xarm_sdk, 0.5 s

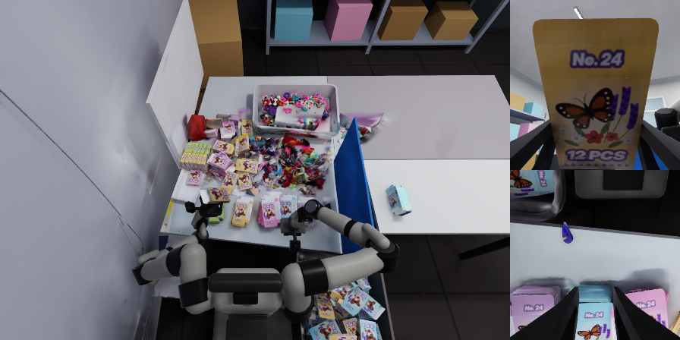R 268 -173 131, -8 7 -99, -1 100 7, 28. L 376 134 289, 20 -57 80, -94 -35 -1, 64. Camera -86 -30 1300, 50 1 -86, 1 -100 -1
right.set_servo_cartesian([267.9, -173.2, 130.5, 176.1, -4.4, -179.2])
right.set_gripper_position(266)
left.set_servo_cartesian([376.1, 134.3, 289.1, -1.0, -37.3, 110.8])
left.set_gripper_position(606)

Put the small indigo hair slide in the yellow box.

right.set_servo_cartesian([251.0, -206.1, 66.9, 179.5, 0.0, -166.0])
right.set_gripper_position(274)
left.set_servo_cartesian([376.1, 134.2, 289.1, -1.0, -37.3, 110.8])
left.set_gripper_position(504)
